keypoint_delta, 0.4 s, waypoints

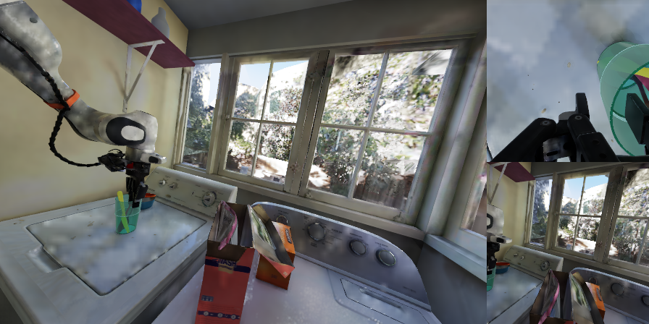R -388 275 526, -2 100 -1, -84 -2 55, 35. Camera 418, 1 8 100, 99 -17 0

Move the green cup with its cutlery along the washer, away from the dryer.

R499512497467501526525501488
